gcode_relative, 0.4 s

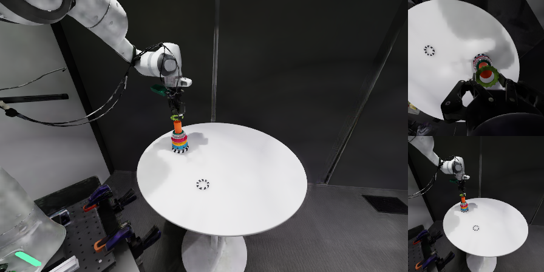R 625 191 219, -1 0 -100, 9 100 0, 66. Camera 198 -488 544, 59 64 -49, 73 -68 0

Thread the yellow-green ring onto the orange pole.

G91 G1 X-0.1 Y0.3 Z-13.9 A0.0 B0.0 C0.0 S25.8
